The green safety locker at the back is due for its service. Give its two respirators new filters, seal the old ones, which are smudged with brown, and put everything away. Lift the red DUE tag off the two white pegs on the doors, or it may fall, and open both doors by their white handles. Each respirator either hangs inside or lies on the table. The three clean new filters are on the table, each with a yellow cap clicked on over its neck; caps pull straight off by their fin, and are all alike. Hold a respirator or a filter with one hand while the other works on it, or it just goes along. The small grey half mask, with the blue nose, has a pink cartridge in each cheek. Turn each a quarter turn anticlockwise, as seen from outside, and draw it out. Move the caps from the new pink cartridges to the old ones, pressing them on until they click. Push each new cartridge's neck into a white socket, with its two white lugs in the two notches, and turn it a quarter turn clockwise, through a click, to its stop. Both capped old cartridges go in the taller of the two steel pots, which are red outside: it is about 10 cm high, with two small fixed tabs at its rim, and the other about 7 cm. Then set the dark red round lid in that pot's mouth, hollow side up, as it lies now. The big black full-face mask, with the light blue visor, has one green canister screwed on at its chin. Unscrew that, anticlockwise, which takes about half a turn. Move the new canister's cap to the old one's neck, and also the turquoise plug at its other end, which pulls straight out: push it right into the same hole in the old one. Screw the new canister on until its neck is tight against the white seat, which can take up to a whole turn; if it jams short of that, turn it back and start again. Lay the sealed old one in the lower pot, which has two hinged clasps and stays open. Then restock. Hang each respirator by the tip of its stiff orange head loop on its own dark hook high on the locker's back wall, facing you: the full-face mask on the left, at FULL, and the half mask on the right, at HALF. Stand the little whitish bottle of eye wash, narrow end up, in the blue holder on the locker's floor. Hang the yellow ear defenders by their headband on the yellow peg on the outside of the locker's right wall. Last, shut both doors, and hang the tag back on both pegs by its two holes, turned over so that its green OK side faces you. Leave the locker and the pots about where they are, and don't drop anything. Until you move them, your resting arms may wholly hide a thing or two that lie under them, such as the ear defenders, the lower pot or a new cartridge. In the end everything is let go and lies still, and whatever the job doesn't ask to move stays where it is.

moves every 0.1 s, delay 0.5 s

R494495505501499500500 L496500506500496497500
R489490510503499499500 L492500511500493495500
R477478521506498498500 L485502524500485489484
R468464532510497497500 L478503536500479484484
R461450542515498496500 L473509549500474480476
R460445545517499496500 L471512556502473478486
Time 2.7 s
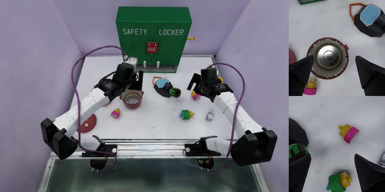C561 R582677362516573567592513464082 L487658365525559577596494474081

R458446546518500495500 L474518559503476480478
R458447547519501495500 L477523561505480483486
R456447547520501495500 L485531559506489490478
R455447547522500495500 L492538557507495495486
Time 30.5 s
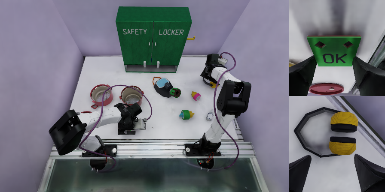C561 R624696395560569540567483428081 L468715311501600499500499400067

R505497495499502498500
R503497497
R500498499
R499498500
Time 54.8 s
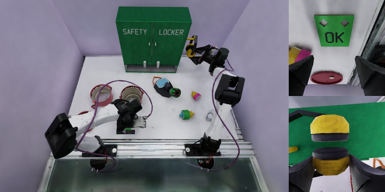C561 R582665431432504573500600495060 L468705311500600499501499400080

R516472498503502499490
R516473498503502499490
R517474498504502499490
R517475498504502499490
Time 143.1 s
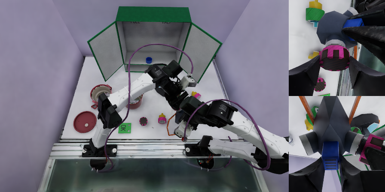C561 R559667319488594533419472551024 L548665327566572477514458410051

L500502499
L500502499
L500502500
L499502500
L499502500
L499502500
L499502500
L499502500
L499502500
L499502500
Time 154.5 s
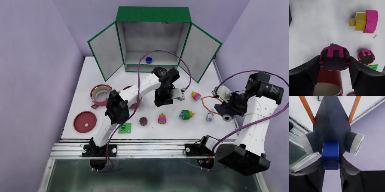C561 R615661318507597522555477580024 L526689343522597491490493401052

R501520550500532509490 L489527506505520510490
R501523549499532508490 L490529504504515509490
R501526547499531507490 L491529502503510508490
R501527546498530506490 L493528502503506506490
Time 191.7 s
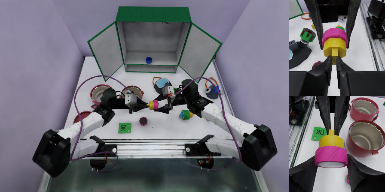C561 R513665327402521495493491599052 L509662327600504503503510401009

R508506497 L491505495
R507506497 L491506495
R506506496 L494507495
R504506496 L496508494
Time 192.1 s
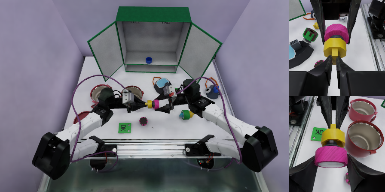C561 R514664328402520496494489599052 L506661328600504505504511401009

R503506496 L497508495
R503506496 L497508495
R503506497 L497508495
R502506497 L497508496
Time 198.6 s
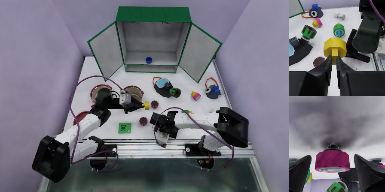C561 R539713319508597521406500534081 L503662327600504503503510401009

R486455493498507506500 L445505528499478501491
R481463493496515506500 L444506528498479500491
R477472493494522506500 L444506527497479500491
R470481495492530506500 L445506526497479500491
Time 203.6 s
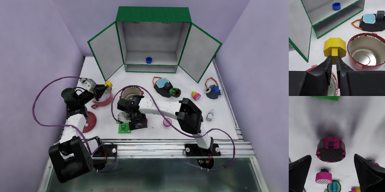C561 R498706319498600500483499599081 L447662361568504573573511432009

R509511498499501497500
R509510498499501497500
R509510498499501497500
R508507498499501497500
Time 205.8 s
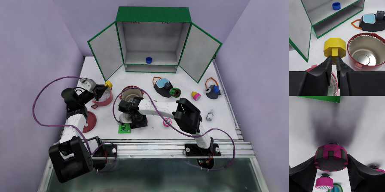C561 R500711319500600499484501599052 L447662361568504573573511432009

R500494500 L508498494501504499491
R499488500 L516496489502507499491
R501476496500499503490 L531491477505514498491
R503463492500499505490 L544487466508521497491
R509450484501498513490 L555484456510527495491
R515438475502497521490 L559483451511530494491
R523433468502497529490 L561481449512530494491
R520433465502496537490 L560479447513530494491
R513438470502495542490 L559477447513529494491
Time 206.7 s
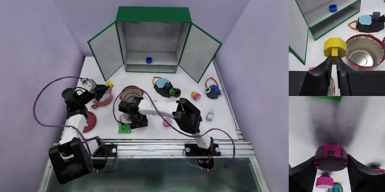C561 R501711319501600499484501599052 L451660358572502569569512428009

R508441476502495543490 L556476448513528494491
R500442487502494544490 L552480457510525494491
R496441496502494544490 L547484466507521494491
R491440509503493544490 L536488483504513494491
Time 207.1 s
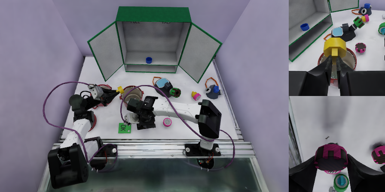C561 R510696313487599500484498599052 L470656345589492545545516412009

R488438515504492544490 L527486497502506494491
R482436525504490545490 L515487506502499495491
R479434530505489545490 L508490509501496496491
R475434535506487543490 L503494508501495496491
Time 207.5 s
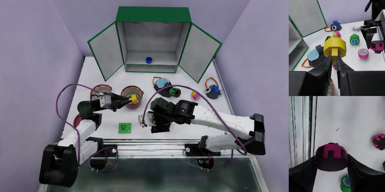C561 R519679305451587502485489598052 L489649328598485511515526405009

R473435535508486542490 L501497507500496497491
R474443527509486535490 L500498506500496498491
R477451519509487529490 L500497505500497498491
R482462506507489520490 L500496504501497498491
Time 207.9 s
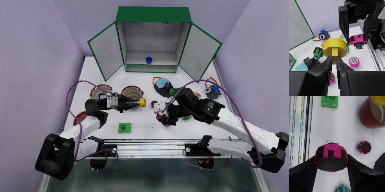C561 R520665312422563505493483598052 L498647324598482498503527404009

R488470500505491514490 L500497503500497498491
R492478497504494510490 L500497502
R495483497503496507490 L500498501
R496485498503497506490
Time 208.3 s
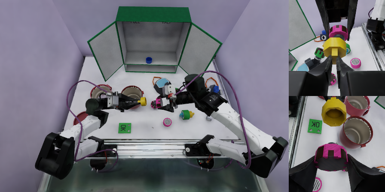C561 R517653325407537504496479598052 L498647325598481499504527404009

R496487498502497505490
R497489498502497504490
R498492499502498503490
R499495499
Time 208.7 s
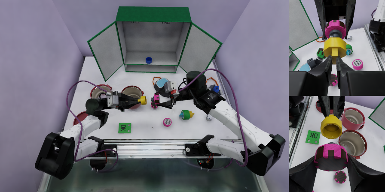C561 R513647327403524499493475597052 L498646326598480502508527404009

R500497500
hold
hold
hold
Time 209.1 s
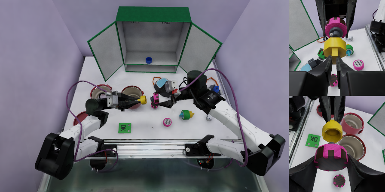C561 R512645326402520497491473596052 L498645326598479503508528404009

hold
hold
hold
hold
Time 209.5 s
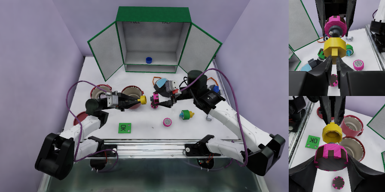C561 R512644326402519496491472596052 L498645326598479503508528404009

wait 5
L502500499
L504498499
L507496499500500501491
L508492501
L509490504
L509490507501497500491
L506493508500497500491
L504494508501497500491
L503493507501497499491
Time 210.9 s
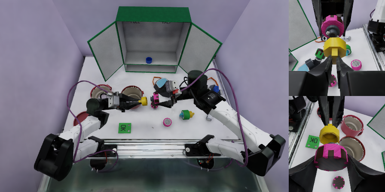C561 R512644326402519496491472596052 L500646324598481500506527404009

L503492506502497499491
L502492505502497499491
L500491505502497499491
L500491505502498498491
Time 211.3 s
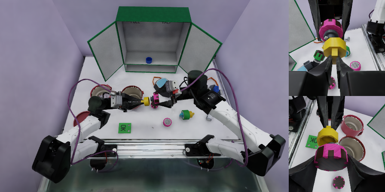C561 R512644326402519496491473596052 L502645324598482500505526404009

L500491505503498498491
L500491505503498498491
L500492504502498498491
L500494503
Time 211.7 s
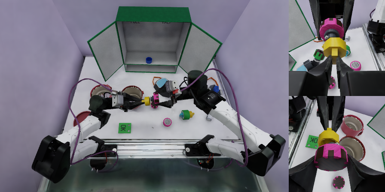C561 R512644326402519496491473596052 L503646325598483501505526404009

L500497502
L500498501
hold
hold
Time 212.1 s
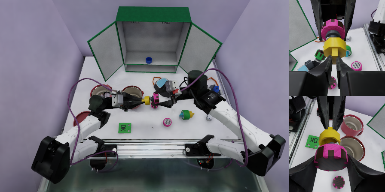C561 R512644326402519496491473596052 L503645325598482502507526404009

hold
hold
hold
hold
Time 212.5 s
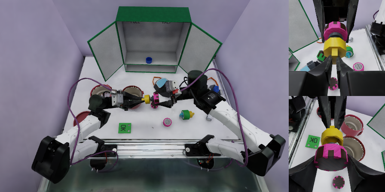C561 R512644326402519496491473596052 L503644326598481503508527404009

hold
L501501500
L502501499
L503501500
L504500499
L504500500
L504501500
L504502501
L504503501
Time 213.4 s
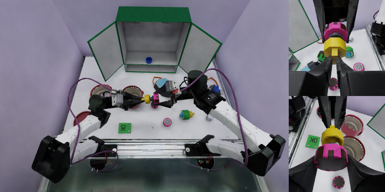C561 R512644326402519496491473596052 L503643326598481503508528404009

L504503502
L504503502
L504503502
L505502502
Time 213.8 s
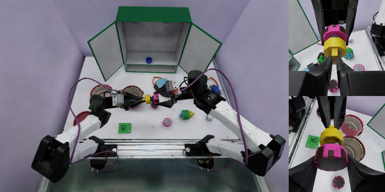C561 R512644326402519496491473596052 L504643326598480502508528404009

L505502501
L507502501
L508502502
L510501501
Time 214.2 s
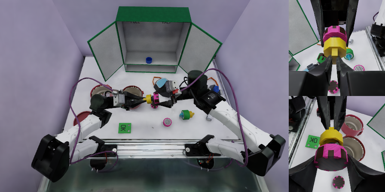C561 R512644326402519496491473596052 L505642326598480502508528404009

R498500499 L511500500
R497500498 L511500499
R496500497 L511499497
R495499495500497501490 L511498496
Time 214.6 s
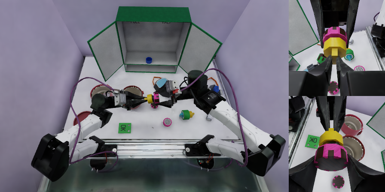C561 R513644327402519497492473596052 L506642326598480503508528404009

R495500495500497500490 L507497495
R495500496 L505498495502503501491
R496500497 L504498496
R496500497 L504498496
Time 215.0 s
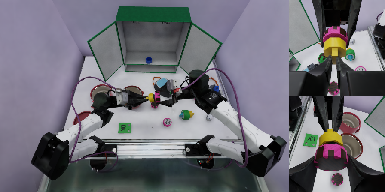C561 R514644328402520500494473596052 L508643327598481505510526404009

R496500497 L504498496
R496500497 L504498496
R496500497 L504498496
R495500497 L504498496
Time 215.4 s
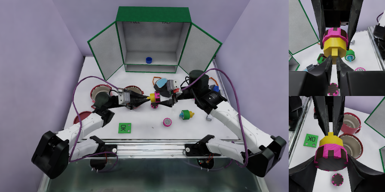C561 R514644328402520500494472596052 L510643327598481505510526404009

R495500497 L501498496
R496500497 L499499497501501500491
R495500497 L497499497
R496500497 L495500497
R496500497500498500531 L495500496
R496499497500498501531 L496500496
R497499498500498501529 L497499495
L497499495
R502499501 L497499495
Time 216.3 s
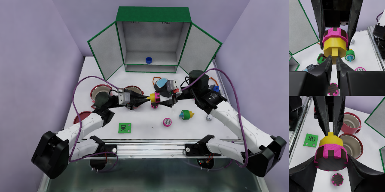C561 R514644328402520499494472596052 L509643327598481504509527404009

R503499501 L497499495
R502499501 L498500496
R505499500 L498502497
R509498501 L499504498
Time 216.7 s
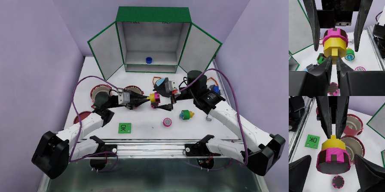C561 R512644326402520497491472596081 L509643327598482504509527404009

R516497501 L499505499
R522496500 L500503499
R528496498499501499500 L500502500499500501491
R531496497 L499501502499499501491
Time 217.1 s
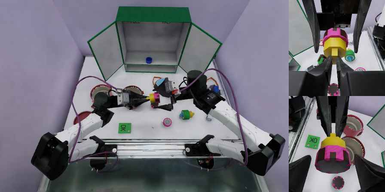C561 R512644326402520496491472596081 L509641326598481503509528405009

R537506498497503498500 L498504505494496505491
R541515500496506497500 L496507508489492508491
R548529504493512497500 L494512514481487513491
R552541506491516497500 L492513521477481516491
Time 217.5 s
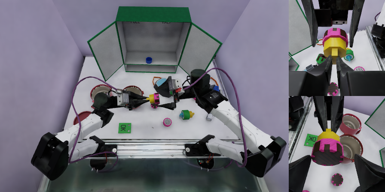C561 R516643328402519498493472596081 L509643326598481503508528404009

R555553508487519497500 L491518526472478519491
R555556509486521497500 L489526527469476521491
R554555510487521497500 L487532526467476523491
R554554509487521498500 L486534523467476524491
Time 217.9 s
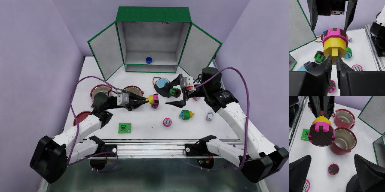C561 R526641331402519504498471596081 L508644326599484504508524403009

R553553508488521499500 L486533520467477524491
R552553508488521499500 L485534519467477524491
R551554508488520500500 L484533517467477523491
R552553510488520500500 L483530515467477523491
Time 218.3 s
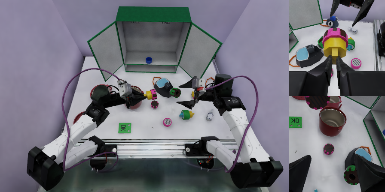C561 R546652337407522528523476594081 L505645333596501526526503404009

R553554511488522500500 L482527514468477522491
R554553513489523499500 L481525513468477522491
R555552514490524497500 L480525511468477522491
R558550516491525496500 L479524509468477521491
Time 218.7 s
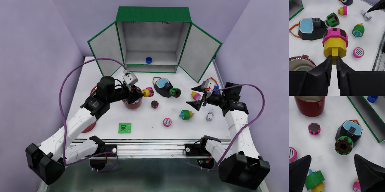C561 R565665343418527550546481587081 L501652341585530542549484414009

R554550515490524497500 L479523507468477521491
R549550514490523498500 L478522505468477521491
R532545510490518499500 L477521505468477522491
R518541506491514500500 L475521504468477522491
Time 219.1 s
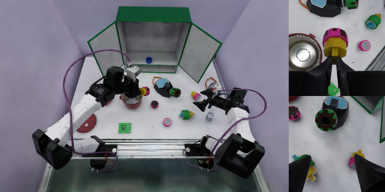C561 R582679349430532564565491575081 L497659348566559546570473434009

R506533502492509501500 L476519500471479520491
R500527499493506501500 L476517496473481518491
R497520497494504501500 L480511490480486513491
R495516495495503501500 L483506489486490509491
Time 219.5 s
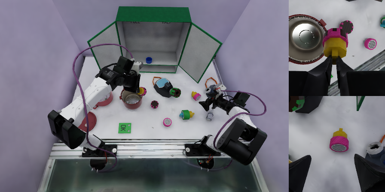C561 R596690354445538574578493562081 L494665353547579539585471455009

R496514493495502502500 L487502487491494506491
R495514492494502502500 L492499489494497505491
R495514491494502502500 L494498492496499504491
R495513491494502502500 L496498494497500503491
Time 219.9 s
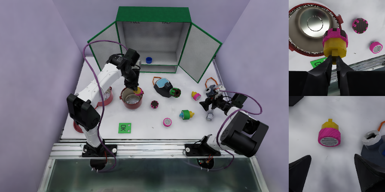C561 R601698357452542577584496554081 L490671358526593524596478481009

R495512492495501502500 L496499494497500503491
R496508495496501501500 L497500495497500502491
R498504497 L498501496
R499503498 L499502497
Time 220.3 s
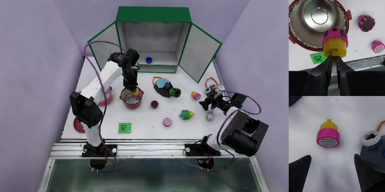C561 R601699357453542578584495553081 L486673357519597517598482491009

R499501498
R499501498
hold
hold
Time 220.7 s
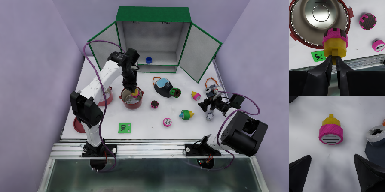C561 R600702356454544577585498552081 L485672356517597516598484492009

hold
hold
hold
L500503502
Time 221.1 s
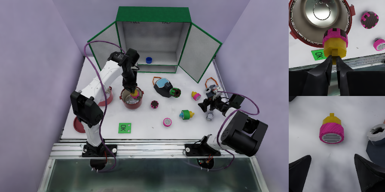C561 R600702355454545576585499552081 L485672355516598514598485492009

L500506503
L500513504
L499521505
L499529504
L499531505
L500530507504500499491
L501528508505500498491
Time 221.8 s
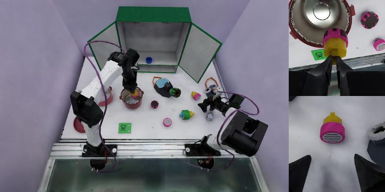C561 R599702355454546576585500552081 L485673355516598514598484492009

R498501504 L501526508506500498491
R496504507 L502524508506500497491
R492508514501500501500 L502523509506500497491
R490512520 L502522508506501497491
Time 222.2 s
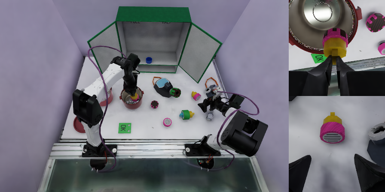C561 R599702355454546576585500552081 L485682354515598511599486493009

R494510519 L502514508506501497491
R496507520502502499500 L501510507505500498491
R499504520503503498500 L501507507505500498491
R498504520503502498500 L500508505504500499491
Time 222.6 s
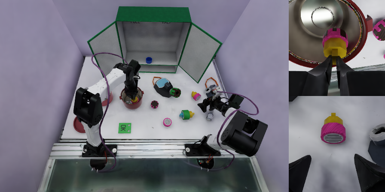C561 R598703355453545576585500553081 L484693354514598510599487493009

R498505517502502499500 L499508503
R499503515502502499500 L499507502
R500502515503502498500 L499506502
R499502515503502498500 L499507501
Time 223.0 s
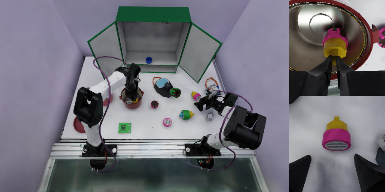C561 R595706359451546574584503554081 L485698355515598512599486493009

R499502514502502498500 L499506501
R500502512 L499506501
R501501511 L499506501
R502499510 L498506501
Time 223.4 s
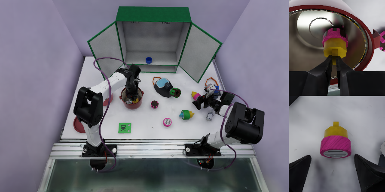C561 R593709362451545575585503553081 L485700356516598514599485493009

R502499509 L498505500
R502498508 L498505500
R502498508 L498504500
R502498508 L498504500
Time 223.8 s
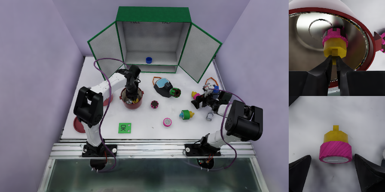C561 R592710364452545575585502553081 L485701356516598515599485492009

R502498507 L498503500
R502498506 L498502500
R503497506 L498502500
R502496505 L498502500
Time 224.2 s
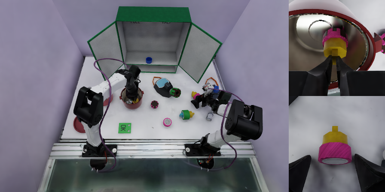C561 R592710365453545575585502552081 L485701357516598515599485492009

R501497504 L498502500
R501497503 L498502500
R501497503 L498502500
R501497503 L498502500
